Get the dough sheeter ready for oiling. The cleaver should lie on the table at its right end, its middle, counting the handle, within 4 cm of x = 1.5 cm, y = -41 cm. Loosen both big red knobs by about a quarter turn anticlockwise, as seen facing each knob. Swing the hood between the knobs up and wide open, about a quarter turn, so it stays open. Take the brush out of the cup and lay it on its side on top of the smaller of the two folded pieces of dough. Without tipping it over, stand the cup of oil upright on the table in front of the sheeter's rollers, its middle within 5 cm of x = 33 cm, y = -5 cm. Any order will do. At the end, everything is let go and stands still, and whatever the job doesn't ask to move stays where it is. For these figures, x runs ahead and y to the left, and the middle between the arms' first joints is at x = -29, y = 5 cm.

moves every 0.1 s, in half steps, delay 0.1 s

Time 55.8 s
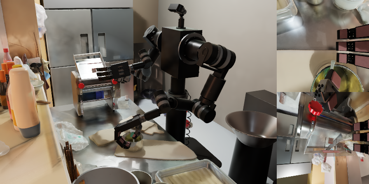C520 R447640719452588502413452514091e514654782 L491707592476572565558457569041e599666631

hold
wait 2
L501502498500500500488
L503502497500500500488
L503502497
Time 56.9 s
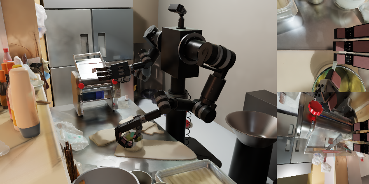C520 R447640719452588502413452514091e514654782 L492708591476572565558457569029e600666631

L500500500500500500479
hold
hold
hold
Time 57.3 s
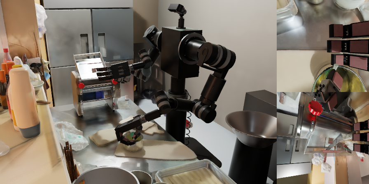C520 R447640719452588502413452514091e514654782 L492708591476572565558457569005e600666631

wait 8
L500496500
L500494500
L500490500
L500486500
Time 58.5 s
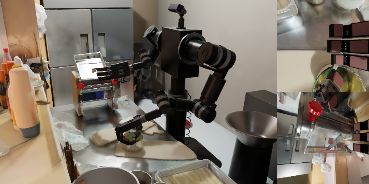C520 R447640719452588502413452514091e514654782 L492707591477572565558456569005e599666631

L500484500
L498484499
L498490499
L500496500
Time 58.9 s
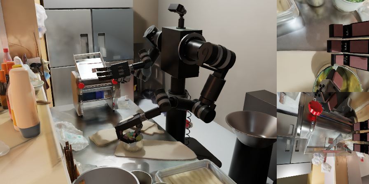C520 R447640719452588502413452514091e514654782 L492704591476572565558457569005e599666631

hold
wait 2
L491468501501502503500e494500489
L483402506508504507500e477500459
L482360512512506509500e467496436
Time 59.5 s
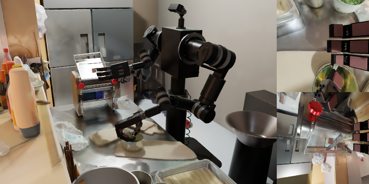C520 R447640719452588502413452514091e514654782 L491698592476570567559456568005e597665629

L491388507507506505500e470496445
L497452501e486496475
L498490499
hold
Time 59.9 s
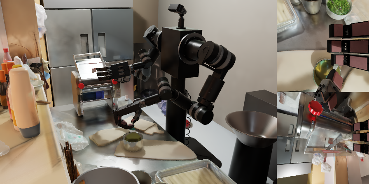C520 R447640719452588502413452514091e514654782 L490681593476566571562454564005e592665620

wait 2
L493504508502502501500e500500500
L469514525506506502500e491498501
L443526547512510502500e478494502
L422536569518512503500e466490504
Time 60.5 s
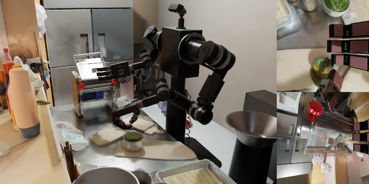C520 R447640719452588502413452514091e514654782 L485683597477564574564453560005e591664620

L412544584520512503500e459486506
L411548592523510502500e457484507
L417550594523508500500e453482505
L427550590522506498500e455480504
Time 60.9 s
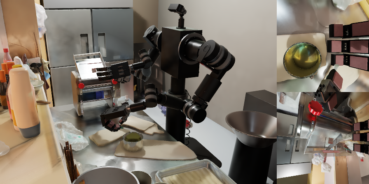C520 R447640719452588502413452514091e514654782 L464694618483548586570445545005e581661621

L439548580520504497500e457480505
L454544564516502498500e464482505
L469534548512500496500e475486503
L483520528506500496500e485492501
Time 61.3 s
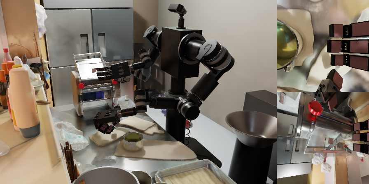C520 R447640719452588502413452514091e514654782 L455703630485538591569439537005e575658622

L494506510e494496500
hold
hold
hold
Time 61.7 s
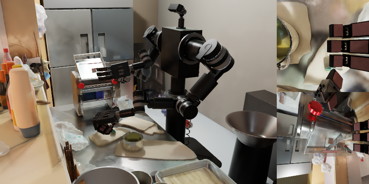C520 R447640719452588502413452514091e514654782 L453704633486537592569437536005e573657622

hold
L500504500499500502522
L500510500499500502522
L500518496495498502506
L500524489490498503500
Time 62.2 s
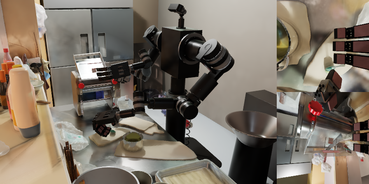C520 R447640719452588502413452514091e514654782 L453706632485538591569439537027e573657622

L500518494493498502500
L499516491495498502500
L500518489493500502500
L500518489493498502500
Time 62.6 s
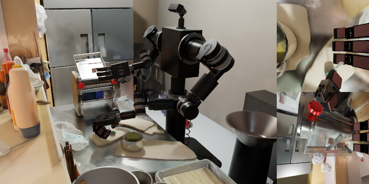C520 R447640719452588502413452514091e514654782 L453710630483544588570442542026e575658622

L499516491495498502500
L500516494495500502500
L499514491495500502500
L500514494496498500500
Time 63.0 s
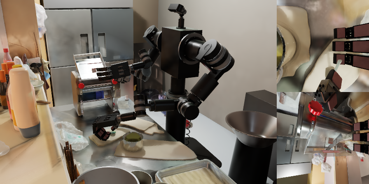C520 R447640719452588502413452514091e514654782 L452713628481547586571446545026e575658622

L500512496496498500500
L501510498496500500500
L501510496497500501500
L500510496497500501500
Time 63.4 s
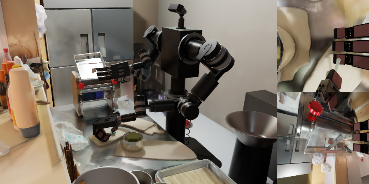C520 R447640719452588502413452514091e514654782 L452715627480550585571448547026e576659622

L500508496497498501500
L501504498
L502506501
L501506498497500501500
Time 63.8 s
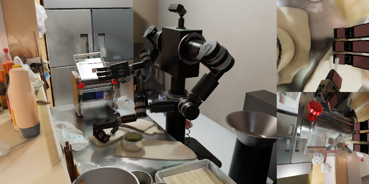C520 R447640719452588502413452514091e514654782 L452717627479550584571449548026e576659622

L499506497
L501506498
L501504498497500501500
L501506498
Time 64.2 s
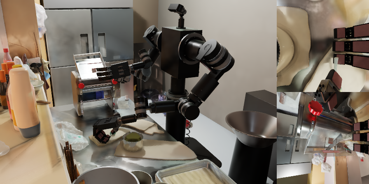C520 R447640719452588502413452514091e514654782 L452718626479551583571450549026e577659622

L500506500
L501504498
L499504497497500501500
L499506497
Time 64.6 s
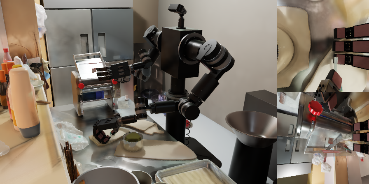C520 R447640719452588502413452514091e514654782 L452718626478552582571451550026e577659621

L501506498
L501504498498498499500
L501504498
L500504500
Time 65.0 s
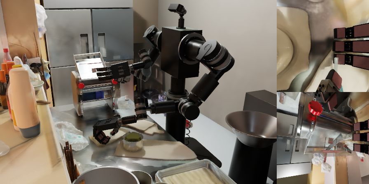C520 R447640719452588502413452514091e514654782 L452720626478554581571452551026e577659622

hold
hold
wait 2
L492498499
L483496500
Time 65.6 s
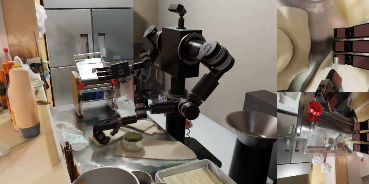C520 R447640719452588502413452514091e514654782 L451720626478554581571452551026e576659622

L479492498
L480492497
L490484494
L496474494
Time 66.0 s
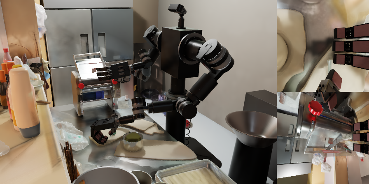C520 R447640719452588502413452514091e514654782 L448718625478554581571452551026e573657621

L498472493
L498472493
L498474493
L498482495
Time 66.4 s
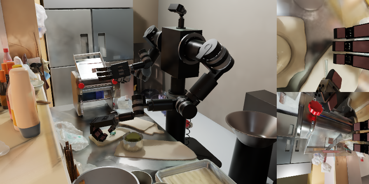C520 R447640719452588502413452514091e514654782 L447712624478554581571452551026e573657621

L500482496
L500476494
L500472494
L502472494
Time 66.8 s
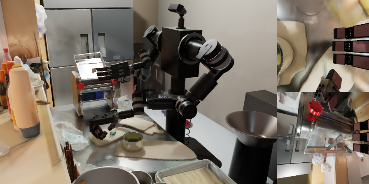C520 R447640719452588502413452514091e514654782 L447708622478554581571452551026e572657622

L502472494
L500474494
L500474496
L501474496
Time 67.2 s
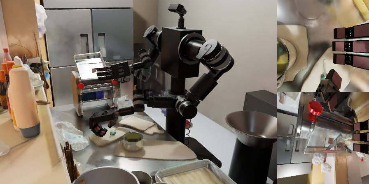C520 R447640719452588502413452514091e514654782 L448701621478554581571452551026e572656623

L501486496
hold
hold
hold
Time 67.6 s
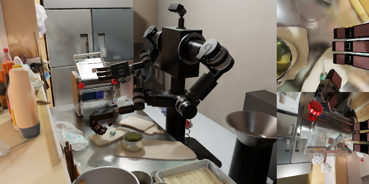C520 R447640719452588502413452514091e514654782 L448699621478554581571452551026e572656623

L502500501499500502540
L504500501499500502540
L504502501500500500540
L502500501500500500540
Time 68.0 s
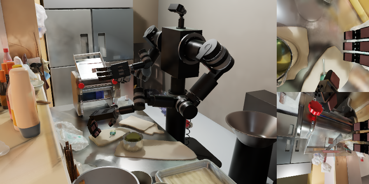C520 R447640719452588502413452514091e514654782 L448700621477554581571452551076e573657623

L502500501500500500532
L500500500500500500515
hold
hold
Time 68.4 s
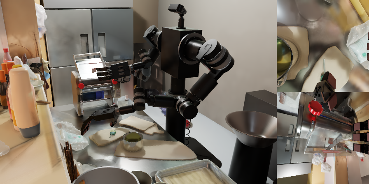C520 R447640719452588502413452514091e514654782 L449700621478554581571452551117e573657623

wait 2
L507500505e507504505
L526504510503502503500e526512516
L553508514503504508500e552522533
L577508511505502510500e575528544
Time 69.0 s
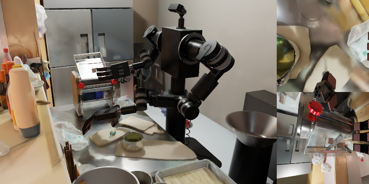C520 R447640719452588502413452514091e514654782 L452700622477553582573454550118e578659626

L598508497504498512500e593528553
L614506475499494513500e604524559
L629506455493490512500e609514563
L636504441487488512500e609506561
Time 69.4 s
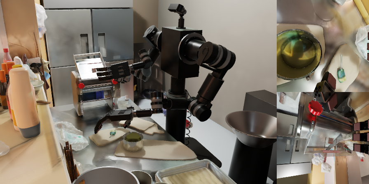C520 R447640719452588502413452514091e514654782 L474700619471551581577462552117e597664637

L637500435484488509500e601498556
L623498438481488505500e585492546
L597496449481490504500e565490536
L560498472491496501500e537492521
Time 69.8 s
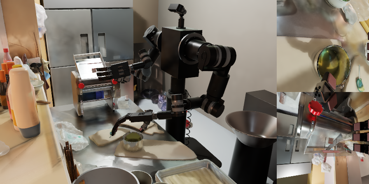C520 R447640719452588502413452514091e514654782 L500700606461560570574475562118e616664648

L525500490e512498507
L505500498
hold
hold
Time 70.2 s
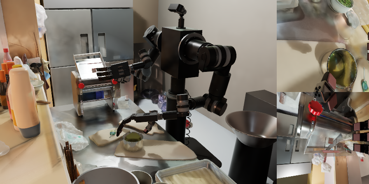C520 R447640719452588502413452514091e514654782 L506700603460561568574477564118e620663650

hold
L500510500e502500501
L498528499e503500497
L500530500e506502496
L500514500e504500500
hold
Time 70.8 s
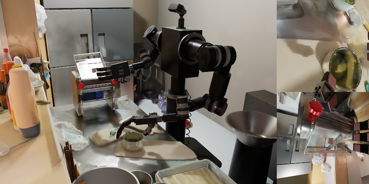C520 R447640719452588502413452514091e514654782 L506704603460561568574477564118e620663649

hold
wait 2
L500520500e503500497
L500556500e509504488
L502564501e509504487
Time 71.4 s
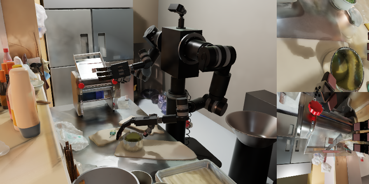C520 R447640719452588502413452514091e514654782 L505707604460561569574476563117e620663649

L500500500500500500500
L500500500500500500500
L495512496493500502500
L501508503
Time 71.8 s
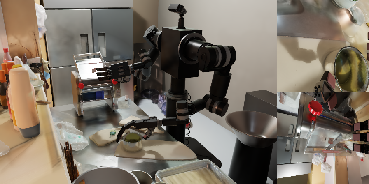C520 R447640719452588502413452514091e514654782 L505711603460562568574478564117e621663648

hold
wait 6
L500502500
L500504500
L500506500
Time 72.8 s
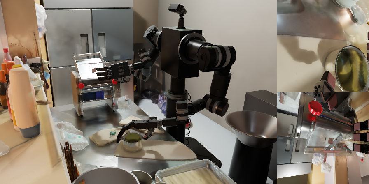C520 R447640719452588502413452514091e514654782 L505712603460562568574478564117e622664647

L500506500502500501500e511504487
Le512504485
L502504501
L501504503
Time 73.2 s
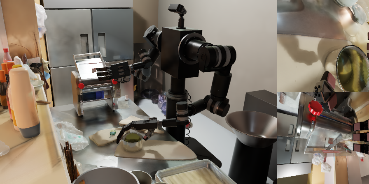C520 R447640719452588502413452514091e514654782 L505712604460561568574477564117e623664646

L501506503
L500506500
L500504500
L500504500e509504488
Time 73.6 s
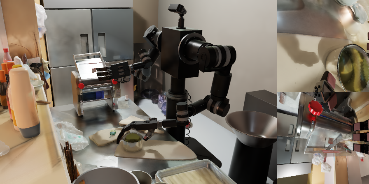C520 R447640719452588502413452514091e514654782 L505713604460561568574477564117e623664646

L500504500e511504487
hold
hold
hold
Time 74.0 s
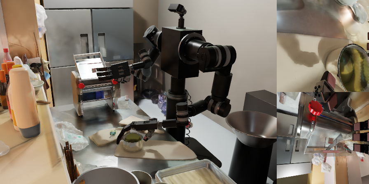C520 R447640719452588502413452514091e514654782 L505714604460561568574477564117e624664644

hold
L501500498501500498477
L501500498501500498477
hold
L500498500
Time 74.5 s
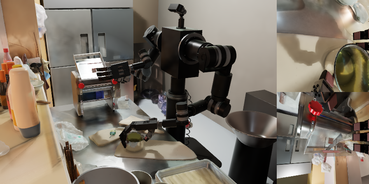C520 R447640719452588502413452514091e514654782 L506713604460561568573476564095e624664644

L500494500
L500492500
L500488500
L500484500
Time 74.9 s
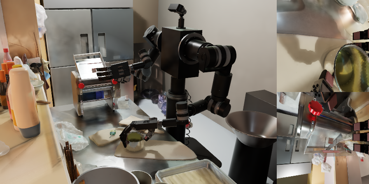C520 R447640719452588502413452514091e514654782 L506712604460561568573476564095e624664645

L498478499
L498474499e506502496
L500472500e508502497
L500484500
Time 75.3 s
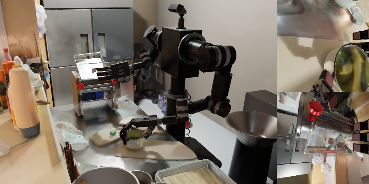C520 R447640719452588502413452514091e514654782 L506707604460561568573476564095e625664645

L500496500
hold
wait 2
L486498518e493498508
L454494564503502499500e477494527
